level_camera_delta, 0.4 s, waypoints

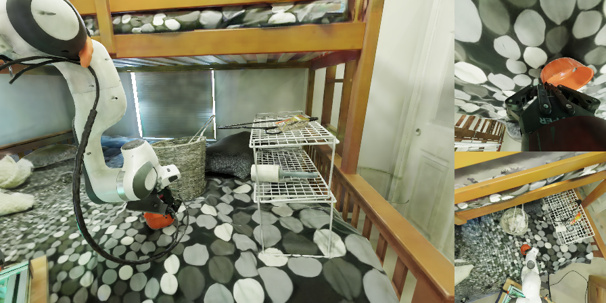R -219 488 744, 17 93 33, -95 6 31, 7. Camera 528, 0 30 95, 100 1 0

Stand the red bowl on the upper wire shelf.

R519348493502507501494
